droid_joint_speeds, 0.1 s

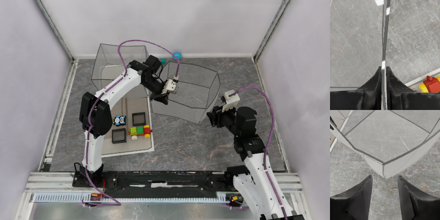R joints 9 39 32 -14 -17 -1, 261 -209 196, 83 44 -34, 44 -90 -8, 39. L joints -31 120 109 -64 44 69, 338 -9 141, -20 -69 -70, -96 28 0, 4. Camera -167 -24 966, 49 2 -87, 3 -100 -1

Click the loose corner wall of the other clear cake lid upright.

[-0.01, 0.00, 0.02, -0.03, -0.02, -0.01, 0.55, 0.00, 0.00, -0.03, 0.02, 0.00, 0.00, 1.00]
